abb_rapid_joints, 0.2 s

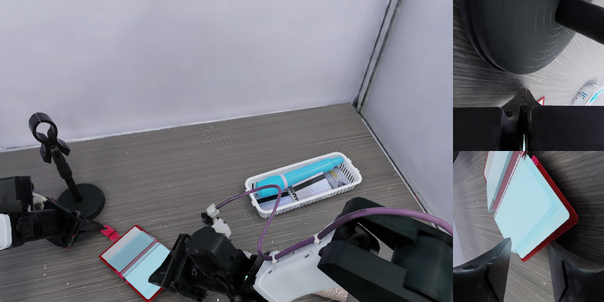R joints 47 111 46 29 3 69, 292 57 29, 58 57 -58, -11 -65 -75, 39. L joints -1 120 67 -1 27 -57, 455 198 14, 51 -46 -73, 54 -49 69, 0. Camera -41 5 741, 67 -14 -73, -20 -98 1
T_ROB_R: MoveAbsJ [47.3,110.8,46.0,28.9,2.9,69.3], vmax, fine, tool0;
T_ROB_R: g_MoveTo 39.0;
T_ROB_L: MoveAbsJ [-0.7,120.2,67.1,-1.4,27.0,-56.7], vmax, fine, tool0;
T_ROB_L: g_MoveTo 0.0;

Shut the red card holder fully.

T_ROB_R: MoveAbsJ [46.5,112.8,49.1,27.4,2.2,69.1], vmax, fine, tool0;
T_ROB_R: g_MoveTo 40.3;
T_ROB_L: MoveAbsJ [-1.3,121.7,66.2,-3.1,26.6,-56.5], vmax, fine, tool0;
